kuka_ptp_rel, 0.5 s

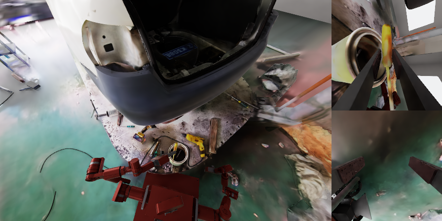R joints 140 -59 -101 -102 50 140 25, 376 -400 -307, 2 2 -100, 2 -100 -2, 94. L joints -85 65 26 -111 57 -26 64, 377 39 199, 64 -69 -33, -3 -45 89, 21. Torso joints 0. Base. Head 28 24. Camera 177 53 1093, 53 12 -84, 22 -98 -1

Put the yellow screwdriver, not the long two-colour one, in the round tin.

L: PTP_REL {A1 -1.03, A2 -0.24, A3 -3.57, A4 -2.38, A5 0.54, A6 2.10, A7 -3.05}
L: GRIP(0.0)
